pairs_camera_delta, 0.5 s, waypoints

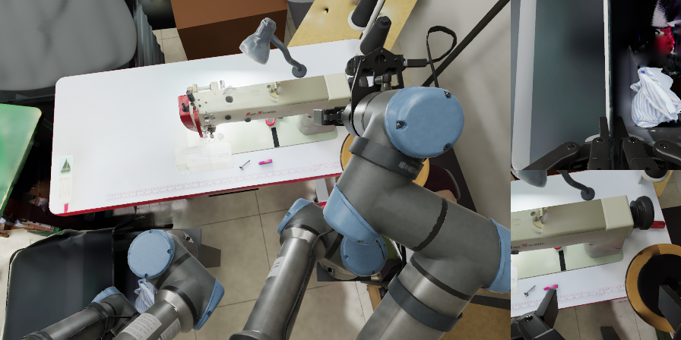R 186 -113 624, 2 -21 98, 100 -2 -2, 88. L -467 514 1007, -44 -5 90, 90 0 44, 8. Camera 986, -1 -29 -96

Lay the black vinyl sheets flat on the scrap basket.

R: grip=+1 | L: position x=+15 y=-2 z=+2 rotation rx=+0.1 ry=+0.3 rz=-0.1 grip=-8
